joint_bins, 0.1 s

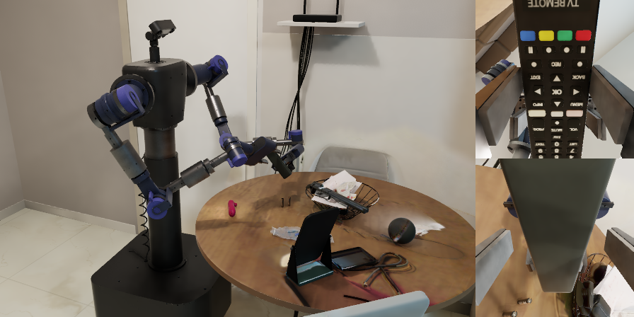R joints 119 -96 -100 -92 42 67 -85, 453 101 225, 32 85 -42, 75 5 66, 70. L joints 52 105 -128 -72 -64 105 -55, 488 119 182, -3 -100 6, 75 2 67, 47. Camera 937 -1678 887, -32 88 -34, 94 34 0

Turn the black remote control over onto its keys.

128 129 127 128 129 127 129 198 128 128 128 128 128 128 128 104
